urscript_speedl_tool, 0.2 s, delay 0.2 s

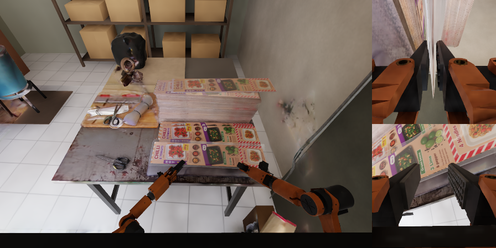R 242 665 365, -16 71 68, 87 43 -24, 34. L -20 748 429, 64 1 77, 2 -100 0, 7. Base. Camera 834, 0 74 68, 100 0 0

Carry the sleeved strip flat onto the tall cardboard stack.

speedl(in_tool([0.003, 0.065, 0.002, 0.33, 0.20, 0.57]), a=5) # right
rq_move(128) # right
speedl(in_tool([0.000, 0.000, 0.000, 0.00, 0.00, 0.00]), a=5) # left
rq_move(255) # left
set_base([0.000, 0.000, 0.00])
